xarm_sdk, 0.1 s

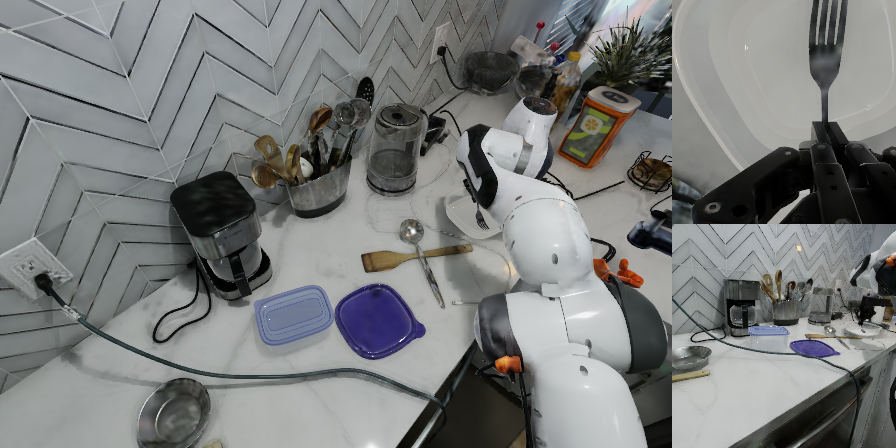R 602 -569 51, 19 -9 -98, 48 88 1, 6. Camera 245 192 782, 53 -39 -75, -60 -80 0
arm.set_servo_cartesian([602.2, -569.2, 51.2, 179.3, 12.2, 151.3])
arm.set_gripper_position(63)

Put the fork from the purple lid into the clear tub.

arm.set_servo_cartesian([604.1, -568.5, 48.2, 180.0, 13.4, 152.1])
arm.set_gripper_position(0)
